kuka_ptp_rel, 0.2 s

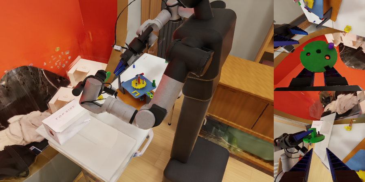R joints -85 -42 85 -103 -49 17 10, 392 161 266, 30 81 -51, 24 -58 -78, 48. L joints -14 38 18 -91 97 74 -77, 450 230 269, 47 -78 -40, 33 58 -74, 24. Camera -172 843 942, 38 -62 -68, -85 -53 0

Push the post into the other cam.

R: PTP_REL {A1 -0.12, A2 0.09, A3 0.15, A4 0.23, A5 -0.09, A6 -0.29, A7 -0.02}
R: GRIP(49.5)
L: PTP_REL {A1 -2.96, A2 2.68, A3 -0.16, A4 4.10, A5 0.95, A6 4.71, A7 16.58}
L: GRIP(0.0)
